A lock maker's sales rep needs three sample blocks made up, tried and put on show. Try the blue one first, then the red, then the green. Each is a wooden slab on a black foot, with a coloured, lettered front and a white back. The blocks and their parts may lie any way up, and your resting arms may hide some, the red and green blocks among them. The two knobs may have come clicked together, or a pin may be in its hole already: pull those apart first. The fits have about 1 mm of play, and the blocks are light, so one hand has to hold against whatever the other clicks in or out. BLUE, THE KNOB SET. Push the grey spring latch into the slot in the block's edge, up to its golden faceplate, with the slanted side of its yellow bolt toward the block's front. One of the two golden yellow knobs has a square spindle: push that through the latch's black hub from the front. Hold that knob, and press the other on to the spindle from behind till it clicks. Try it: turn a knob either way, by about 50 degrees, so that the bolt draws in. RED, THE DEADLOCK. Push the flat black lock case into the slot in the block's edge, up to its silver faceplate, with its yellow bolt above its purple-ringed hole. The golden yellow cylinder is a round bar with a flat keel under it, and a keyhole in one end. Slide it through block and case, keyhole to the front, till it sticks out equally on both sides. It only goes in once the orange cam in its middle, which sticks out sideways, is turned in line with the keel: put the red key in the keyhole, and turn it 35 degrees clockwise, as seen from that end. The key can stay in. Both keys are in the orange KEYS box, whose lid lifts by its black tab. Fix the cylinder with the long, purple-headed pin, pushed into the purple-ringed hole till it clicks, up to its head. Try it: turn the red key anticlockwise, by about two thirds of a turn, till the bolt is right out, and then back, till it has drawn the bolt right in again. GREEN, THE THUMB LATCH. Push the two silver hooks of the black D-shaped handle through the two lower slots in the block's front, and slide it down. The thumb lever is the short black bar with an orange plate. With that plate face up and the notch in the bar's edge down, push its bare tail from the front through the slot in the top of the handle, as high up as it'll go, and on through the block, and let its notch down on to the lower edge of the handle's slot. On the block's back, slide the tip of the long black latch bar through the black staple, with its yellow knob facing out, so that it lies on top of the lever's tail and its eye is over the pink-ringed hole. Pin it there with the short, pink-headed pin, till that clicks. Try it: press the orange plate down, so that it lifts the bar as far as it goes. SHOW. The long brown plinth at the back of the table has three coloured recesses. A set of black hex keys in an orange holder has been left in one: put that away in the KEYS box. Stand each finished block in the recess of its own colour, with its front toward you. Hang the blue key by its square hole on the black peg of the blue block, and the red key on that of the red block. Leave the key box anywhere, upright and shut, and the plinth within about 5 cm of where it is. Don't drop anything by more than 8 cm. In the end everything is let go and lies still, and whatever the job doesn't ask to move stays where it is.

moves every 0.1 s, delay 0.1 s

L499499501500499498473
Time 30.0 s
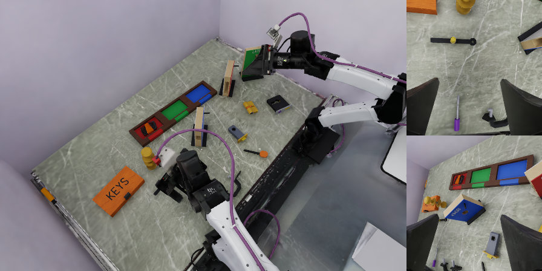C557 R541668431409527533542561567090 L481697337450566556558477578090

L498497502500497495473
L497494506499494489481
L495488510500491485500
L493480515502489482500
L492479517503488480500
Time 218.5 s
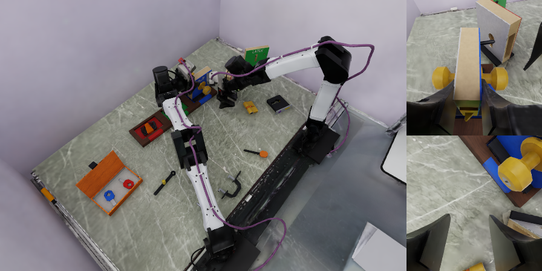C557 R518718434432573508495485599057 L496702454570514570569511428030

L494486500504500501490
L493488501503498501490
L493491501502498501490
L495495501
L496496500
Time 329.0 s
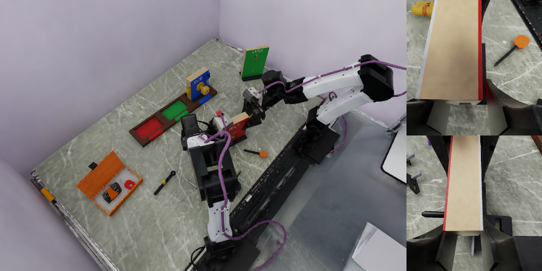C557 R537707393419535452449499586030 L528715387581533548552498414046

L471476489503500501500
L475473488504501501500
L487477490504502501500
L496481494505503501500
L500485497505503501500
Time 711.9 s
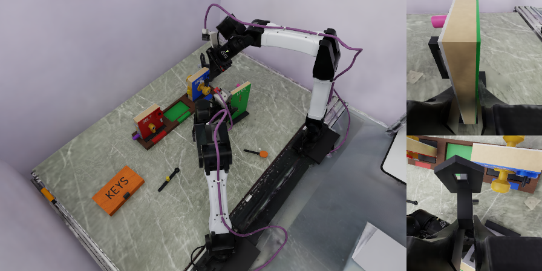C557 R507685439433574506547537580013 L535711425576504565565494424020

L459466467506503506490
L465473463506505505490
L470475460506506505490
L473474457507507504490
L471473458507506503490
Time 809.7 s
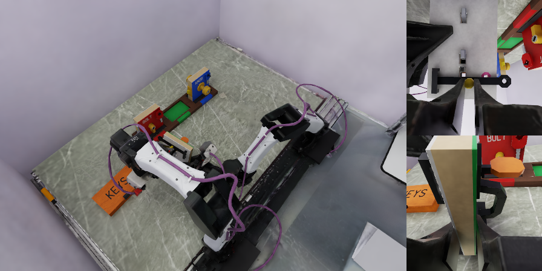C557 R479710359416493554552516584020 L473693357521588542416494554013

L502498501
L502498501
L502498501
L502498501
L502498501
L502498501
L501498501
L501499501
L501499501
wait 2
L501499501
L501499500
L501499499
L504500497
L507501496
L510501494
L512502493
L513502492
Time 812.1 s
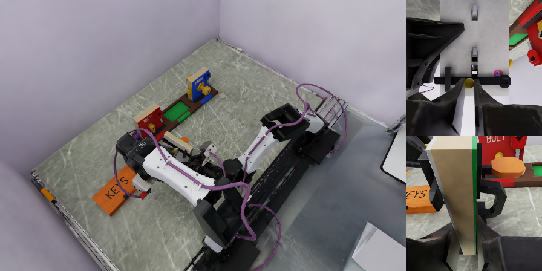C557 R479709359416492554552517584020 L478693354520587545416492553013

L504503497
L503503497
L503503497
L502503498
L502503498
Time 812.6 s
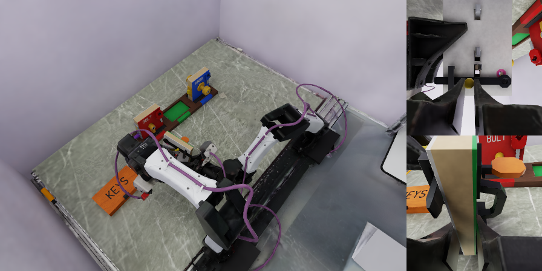C557 R479709359416492554552517584020 L478693354520587545416492553013

L502504498
L502503498
L502503498
L501503498
L501503499
L501503499
L501503499
L501502499
L501502499
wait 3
L500502500
L499503500499501500490
L499505500499502500490
L499506501498503500490
L498507501498503500490
L498507501498503500490
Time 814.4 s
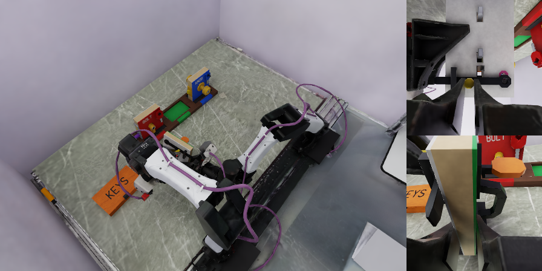C557 R479710359416493554552516584020 L479694353520588543416493554013

L498506502499503500490
R500499499 L497504502499503500490
R500499499 L497504502
R500499498 L497503503
R499498498 L497502503
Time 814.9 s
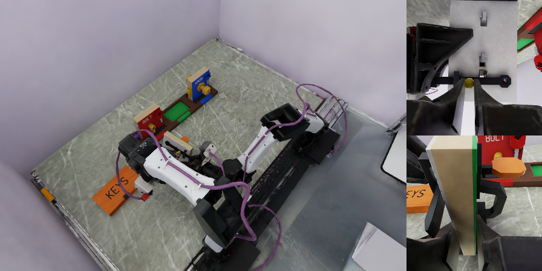C557 R479710360416493554553516583020 L479695353522588541417495555013

R499499498 L497500503
R499498498 L497499503
R499497497 L497498503
R499497497 L497498502
R499497497 L498498502
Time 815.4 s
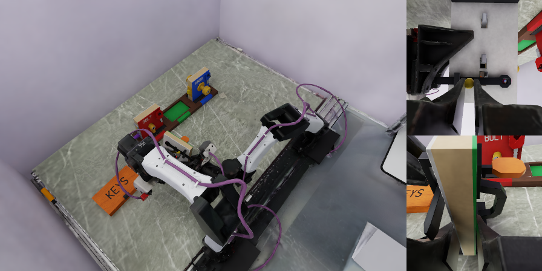C557 R479710360417493555553515583020 L479696353523589540418496557013

R500498497 L498498502
R500497497 L498499502
R500497497 L498499502
R500498497 L498499502
R500498497
R500498497
R500498497 L499500502
R500498497 L498500503
R500498497 L498500504501500500490
R500499497 L498501505
R500499498 L497501505
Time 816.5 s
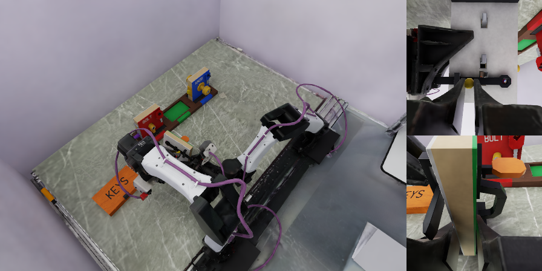C557 R479710360417493555553516583020 L479696353523589540418496557013

R500499498 L498501505
R500499498 L498501504
R500499497 L498501504
R500499498 L498501504
R500499498 L498501504
R500499497 L498501504
R500499498 L498501504
R500499498 L498501504
R500499498 L498501504
R500499498 L498501504
R500499498 L498501504
R500499498 L498501504
R500499498 L498501504
R500499498 L498500504
R500499498 L497500505
R500499498 L497500505
R500499498 L497499506501500501490
R500499498 L497499505
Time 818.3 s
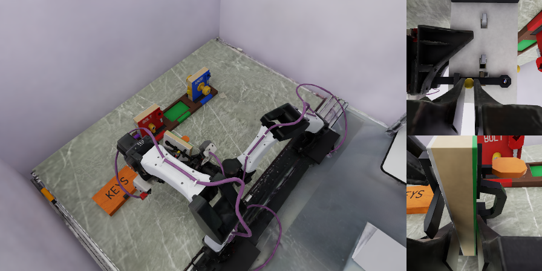C557 R479710360417493555553516583020 L479696353524589540418496557012

R500499498 L497499505
R499499498 L497500505
L497500505
R500500498 L497500505
R500500498 L497500505
L497500505
L497500505
L497500505
L497500505
L497500505
L497500505
L497500505
L496500505
L495499505502499501490
L495499505
L495499505
L495499505
L495500505
L495499505
L495499505
L495499505
L495499505
L495500505
L495499505
L495499505
L495499505
L495500505
L496499506502500501490
L497499508501501501490
L497499508
L497500507
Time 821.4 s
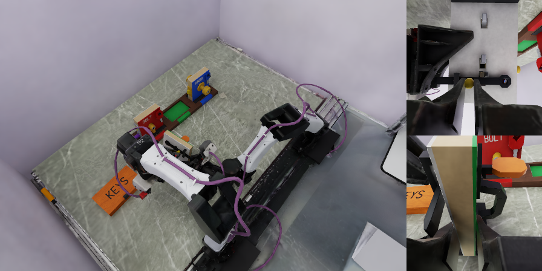C557 R479710360417493555553516583020 L479696353524589538418497558012

L498500507
L498500507503500502490
L498500507503500502490
L498500507503500502490
L498500507
L498500507
L498500507503500501490
L498500507
L498499507503500501490
L498499507503500501490
L498499507503500501490
L496500506
L494500505502500500490
L495500505
L495500505
L495500505
L495500505
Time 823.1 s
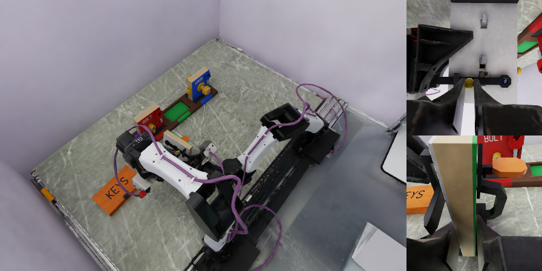C557 R479710360417493555553516583020 L479696354525590537419499558013

L495500505
L495500505
L495500505503499501490
L495500505
L495500505503499501490
L495500505
L495500505503499501490
L495500505503499501490
L495500505503499501490
L497499505
L498499506502500501490
L499498505
L499498505
L499498505
L499498505
L499498505
L499498505
L499498505
L499498505
L499498505
L499498505
L499498505
L499498505
L499498505
L499498505
L499498505
L498497504
L497496504502499501490
L496495503
L496495503
L496495503
L496496504
L496496504
L496496504
L496496504
L496496504
L496496504
L496496504
L496496504
L496496504
L496497504
L497497504
L497497503
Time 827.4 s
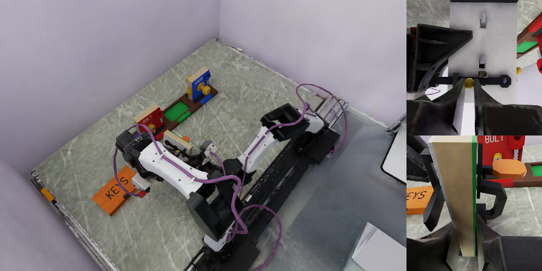C557 R480709360417492555553517583020 L478695353525590536419499558013

L497498503
L499499502
hold
L503500499
L504500499
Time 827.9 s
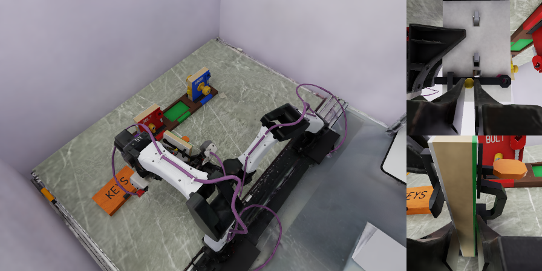C557 R479709359416492554552517584020 L477694355523589539418496558013

L503500499
L503500499
L503500499
L503500499
L503500499
L503500499
R499501502 L503500499
R498500504 L503500499
R497500505 L503500499
R497499505 L503500499
R496499506 L503500499
R495498506 L503500499
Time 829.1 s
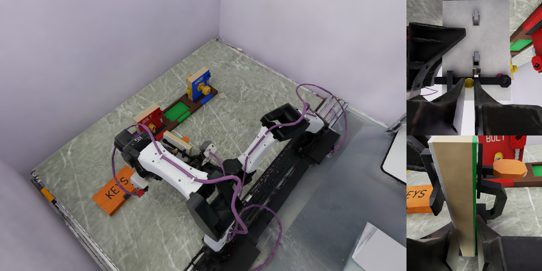C557 R479710359416493554552516584020 L477694355523589539418496557012

R495498506 L503500499
R495498506 L503500499
R495498506 L503500499
R495497506 L503500499
R495497506 L503500499
R495497506 L503500499
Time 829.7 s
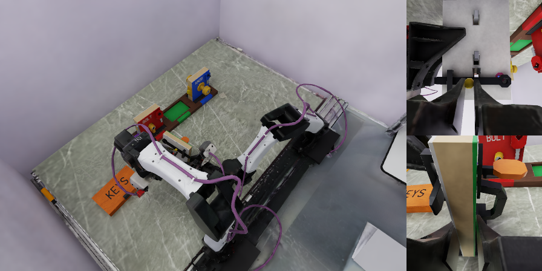C557 R479710359416493554552515584020 L476694355522589539418496557012

R496497505 L504501499
R498497503 L504501499
R499497501 L503501498
R500497501 L503501498
R500497501 L503501498
R500497501 L503501498
R500497501 L503501498
R500497501 L503501498
R500498501 L503501498
R500497501 L503501498
R500498501 L503501498
R500498501 L503501498
R500497501 L503501498
R500497500 L502501498
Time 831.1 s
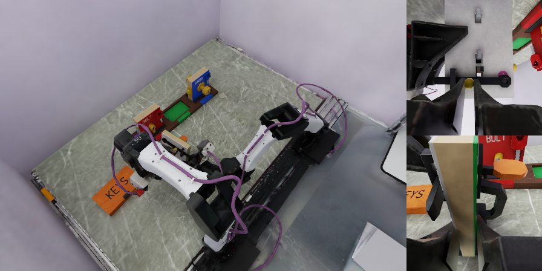C557 R478710361416493554552515584020 L476694355523589540418495557012

R500496501 L502501499
R500496501
R500495500
R500494501
R500493501
R500492501
R500492501
R500492500
R500492500
R500492500
R500492500
R500492500
R500493500
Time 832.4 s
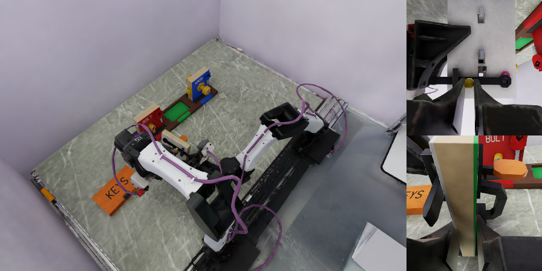C557 R478710361416493554552515584020 L477694355523589539418496557013

R500493500
R500493499
R500493499
R500493499
R500494499
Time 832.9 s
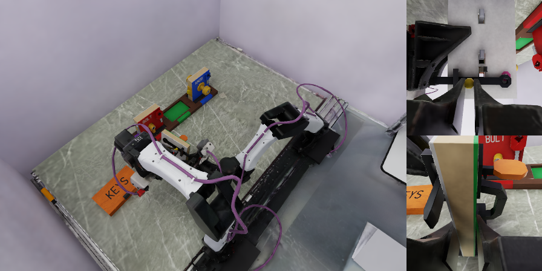C557 R478710361416494554553514584020 L477694355523589539418496557013

R500494499
R500494499
R500494499
R500494499
R500495499
R501496498 L499501499
R501496499 L499501499
R501496498 L499502499
R500496498 L499501499
R501496499 L499501499
R501496499 L499501499
R500496498 L499502499
R500496499 L499501499
R501497499 L499501499
R501497498 L499501499
R501496497 L499501499
R502496496 L499501499
R503496495 L499501499
R503496495 L499501499
R504496494 L498502499
R505495494 L498502499
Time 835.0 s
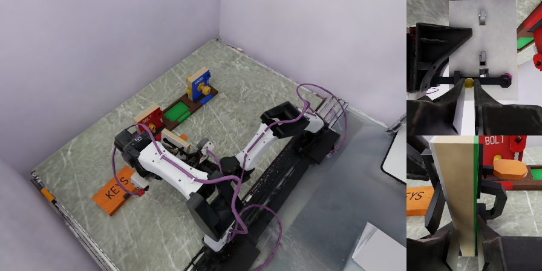C557 R478709361416493554553515584020 L477694355524589540419496558013

R505495494 L499502499
R505495494 L498502499
R505496494 L498502499
R505496493 L498502499
R505496493 L498503499
R505496494 L498503499
R505497494 L498503499
R505497493 L498503499
R505497493 L498503499
R505497493 L498503499
R505497493 L498503499
R505497493 L498503499
R505497493 L498503499
R505497493 L498503499
R505497493 L497503499
R502498497 L497503500
R501499500500500500490 L496503500498499500490
R500500502 L496502500
L494502503498500499490
L493502505498500498490
L493502505498501497490
L493503505499501497490
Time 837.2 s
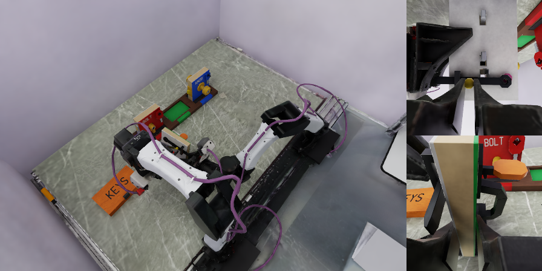C557 R478708362417493555553515583020 L477693355525588539419497559013

R501502499 L495504503
R501501497 L498504501
R502501497 L499504500
R502502497 L499504500
R501502497 L499504500
R502501497 L499504500
R502501497 L499504500
R502502497 L499504500
R502502497 L499504500
R502502497 L499504500
R502502497 L499504500
R501501497 L499504500
R501501497 L499504500
R502502497 L499504500
R502502497 L499504500
R502502497 L499504500
R501502497 L499504500
R501502497 L499504501
R502502497 L498504502
R502502497 L497503503
R502502497 L497503504
R501501497 L497503504
R501502497 L497503504
R501502497 L497503504
R501502497 L497503504
R501502497 L497503504
R501502497 L497503504
R501502497 L497503504
R501502497 L497503504
R501502497 L497503504
R501502497 L497503504
R501502497 L497503504
R501502497 L497503504
R501502497 L497503504
R501502497 L497503504
R501502497 L498503505
R501502497 L499503505
R501502497 L500503506
R501502497 L500503506
R501502497 L499503505
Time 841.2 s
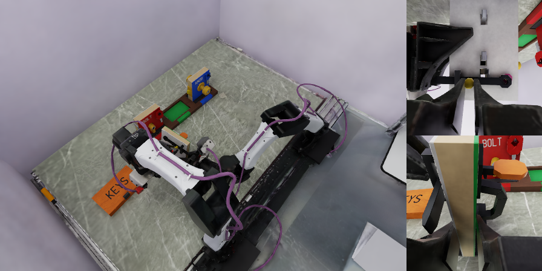C557 R478708363417493556554515583020 L477693356527588539420498560013

R501502496 L499503505
R501502496 L499503504
R501502496 L499503505
R501502496 L499503505
R501502496 L499503505
R501502496 L499503504
R501502496 L499503504
R501502496 L499503504
R501502496 L499503504
R501502496 L499503504
R501502496 L499503504
R501502496 L498502503
R501502496 L497502502499498499490
R501502496 L497501501499497499490
R501502496 L497501500499496499490
R501502496 L496501500499496499490
R501502496 L495500500499496499490
R501502496 L495501500499496499490
R501502496 L495501501499496499490
R501502497 L495501501499496499490
R501502497 L495501501499496499490
R501502497 L495501501499496499490
R501502497 L495501501499496499490
R501502497 L494501501499496499490
R501502497 L494501501499496499490
R501502497 L495501501499496499490
R501502497 L495501501499496499490
R501502497 L494501501499496499490
R501502497 L494501501499496499490
R501502497 L495501501499496499490
R501502497 L495501501499496499490
R501502497 L494501501499496499490
R501502497 L494501502499496499490
R501502497 L494501503499497499490
R501502497 L492500506499497499490
R501502497 L491500508499498498490
R501502497 L491500508
R501503497 L491501509
R501503497 L493502507
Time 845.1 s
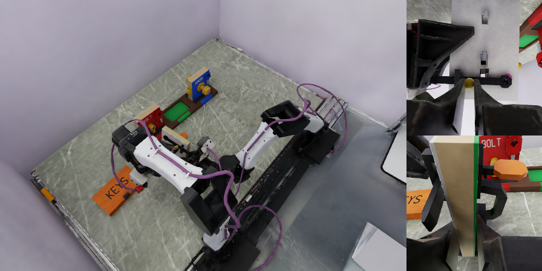C557 R478707363417493556554516582020 L477692357529588538420500560013

R501502497 L494503506
R501502497 L496503505
R501503497 L497503504
R501503497 L498503504
R501503497 L498503503
R501502497 L498503503
R501503497 L498503503
R501502497 L498503503
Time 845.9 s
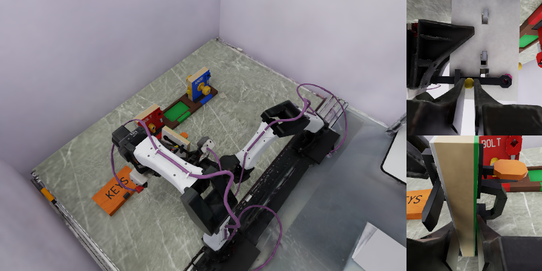C557 R478707363417493556554516582020 L477692357528588538420500560013

R501503497 L498503503
R501503497 L498503503
R501503497 L498503503
R501503497 L498503503
R501502497 L498503503
R501503497 L498503503
R501503497 L498503503
R501503497 L498503503
R501503497 L498503503
R501503497 L498503503
R501503497 L498502501500499500490
R501503497 L499501499
R501503497 L499500499500499500514
R501503497 L499500499500499500510
R501503497 L498501499500499500509
R502505505501503499490 L492503499499497501500
R502505506501503498490 L492503499499497501500
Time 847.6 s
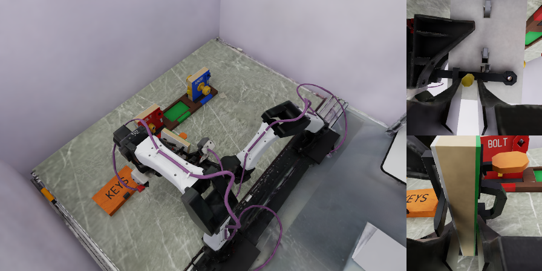C557 R477707360415492553551517584020 L479692357531587538421501562021

R502505506501503498490 L492503499499497501500
R502505506501503498490 L492503499499497501500
R502505506501503498490 L492503499499497501500
R502505506501503498490 L492503499499496501500
R502505506502503498490 L492503499499496501500
R502505506502503498490 L492503499499496501500
R502505506502503498490 L492503499499496501500
R502505506502503498490 L492503499499496501500
R502505506502503498490 L492503499499496501500
R502505506502503498490 L492503499499496501500
R502505506502503498490 L492503499499496501500
R502505506502503498490 L492503499499496501500
R502505506502503498490 L492503499499496501500
R502505506502503498490 L492503499499496501500
R502505506502503498490 L494503498499497501500
R502505506502503498490 L496503498499497501500
R502505506502503498490 L496503498499497501495
R502505506502503498490 L496503498499497501495
R502505506502503498490 L495504498498497501500
R502506506502503498490 L495505497498496501500
R502506506502503497490 L495505497498496501500
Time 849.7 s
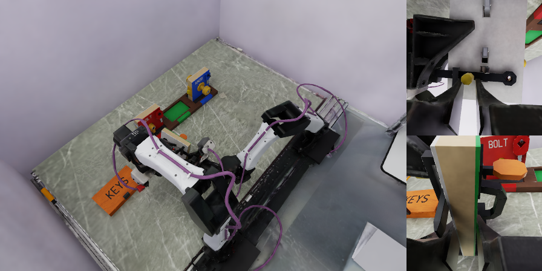C557 R477706360415492553551518584020 L479691357530587538422500562017

R502506506502503497490 L495505498498496501500
R502507506502503497490 L495505498498496501500
R502507506502503497490 L494505498498496501500
R502507506502503497490 L494505498498496501500
R502507506502503497490 L494505498498496501500
R502507506502503497490 L494505498498496501500
R502507506502503497490 L494505498498496501500
R502507506502503497490 L494505498498496501500
R502507507502503497490 L494505498498496501500
R502507507502503497490 L494505498498496501500
R502507506502503497490 L494505498498496501500
R502507506502503497490 L494505498498496501500
R502507506502503497490 L494505498498496501500
R502507506502503497490 L494505498498496501500
R502507506502503497490 L493505497498496501500
R502507507502503497490 L492504496498496501500
R502507506502503497490 L491504494498496501500
R502507506502503497490 L490503492498496501500
R502507506502503497490 L489503492498496501500
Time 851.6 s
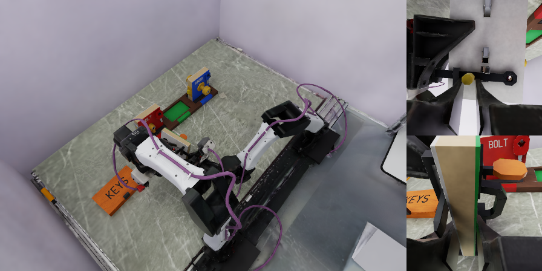C557 R478706360415492553551518584020 L480691356530587538422500563017

R502507507502503497490 L489503492498495501500
R501507509502504497490 L488503493498495501500
R501506509502504497490 L488503494498494501500
R501506509502504497490 L488503495498494501500
R501506509502504498490 L488503495498494501500
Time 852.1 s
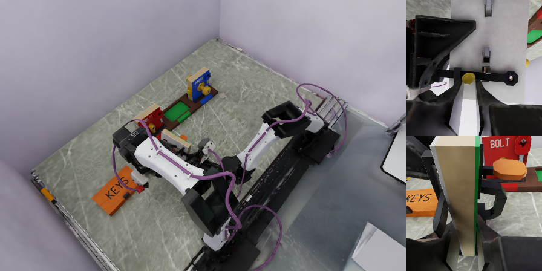C557 R478706359415492552550518585020 L480691355532587538423500564017

R501506509501504498490 L488503496498494501500
R501506508501504498490 L488503496498494501500
R501506508500503499490 L488503496498494502500
R501506508500503499490 L489503497498495502500
R501506508499504499490 L489503498498496503500
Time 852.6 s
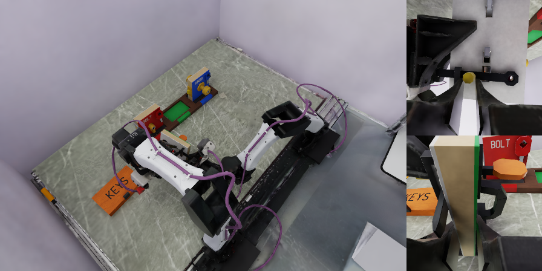C557 R478706359415492551550515585020 L480691355532587538422501563017

R502505508499504499490 L490503498498496503500
R502505507499504499490 L491503499498497503500
R502505506499504499490 L492503499498498503500
R503504505499503500490 L493502499499499504500
R503503505498503500490 L494502499499499503500
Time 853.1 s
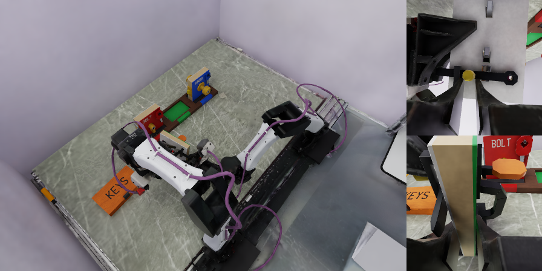C557 R477707359414492551550514586020 L479691355532587538421502561017

R503503504498503500490 L495502499
R502503504499503500490 L497501499
R502503503
R501502502
R500502501
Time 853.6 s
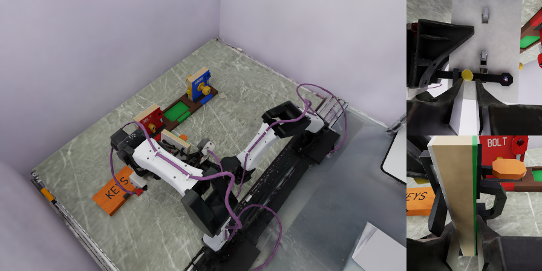C557 R478707360416493553552515584020 L478692354530588537420501560017

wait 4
L501500499
L501502499
L500503499
L499503499
L498501500
L498501501
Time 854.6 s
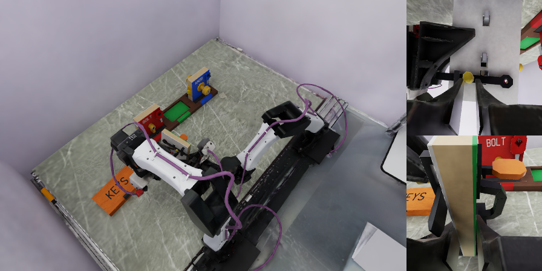C557 R478707360416493554552515584020 L477693354530588537420502560017

L498501502
L498501502
L497501502
L497501502
L498500502
L498501502
L498501502
L498500502
L498500502
L498500502
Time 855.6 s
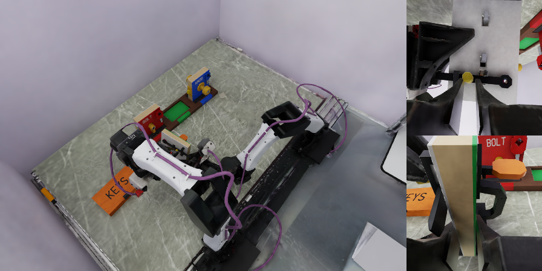C557 R478707360416493554552515584020 L477693354530588537420502560017

L498499502
L498498502
L498498502
L499498501
hold
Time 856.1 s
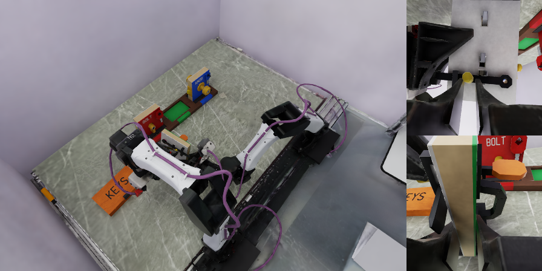C557 R478708361416493554552515584020 L477693354530588537420502560017

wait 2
L500499499
L500498499
L499495495
L497492492
L494486486500501501500
L493481482
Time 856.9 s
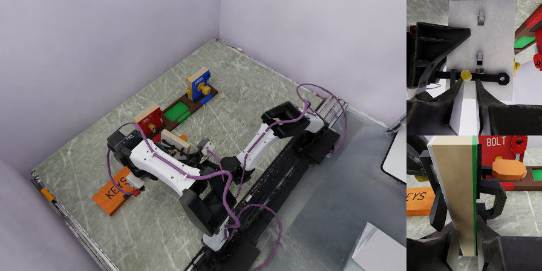C557 R478708360416493554552515584020 L475692354528588539420500560017

R503495504 L497482484502505502500
R505490509499501500490 L501487488503509503500
R511481518499503500490 L509498498505514505521
R517472527498504499490 L513503507507518507521
R517466529498505500490 L513504510507516507515
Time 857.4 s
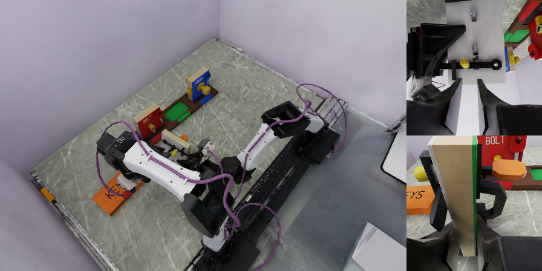C557 R479709362416494554553513584020 L471687350525588541424492564030

R519458532496506502490 L514507513508516507500
R521459534496506503490 L514510513509516507500
R525468534497506500490 L514512513509515507500
R529473537498507499490 L514511513510515508500
R530474538497507499490 L514509514510516509500
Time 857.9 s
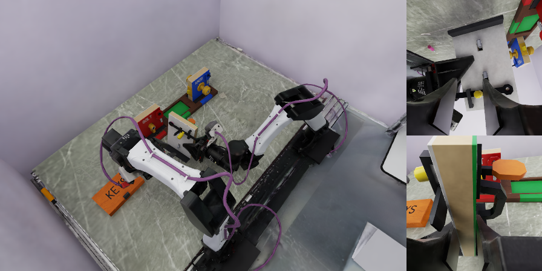C557 R485696372418494557556516581020 L473689354525586544437480575038

R532476538497507499490 L514507514511516510500
R534478539497508499490 L514506514511516510500
R536480539497508499490 L515506513512516510500
R537485538498508499490 L515505512512515510500
R539489538498508498490 L516504513512516511500
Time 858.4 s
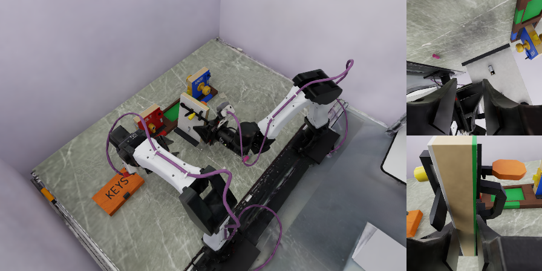C557 R495686384422496562561517578020 L476694359524584548454466582038

R540491538498509498490 L516503513512516511500
R541494537498508498490 L516503513513516511500
R543496536498509498490 L516504512513516511500
R544499536498509498490 L516504511513516511500
R543502535498509498490 L516502512513516512500
